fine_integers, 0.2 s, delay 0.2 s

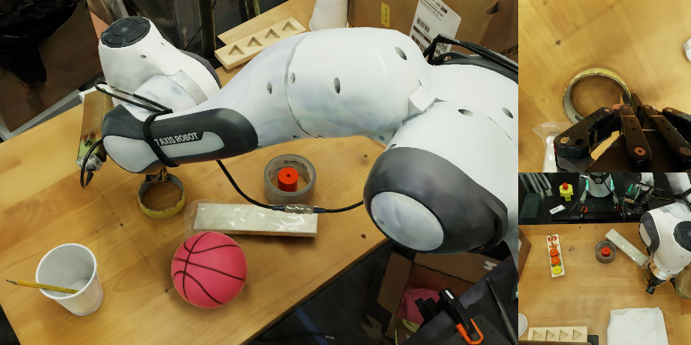R 667 223 21, 0 0 -100, 87 -50 0, 5. Camera 95 401 876, 46 -32 -83, -57 -82 0
66733,22343,2082,-27158,-15734,34,466

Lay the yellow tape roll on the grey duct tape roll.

66190,21309,8591,-27137,-15724,-16,11
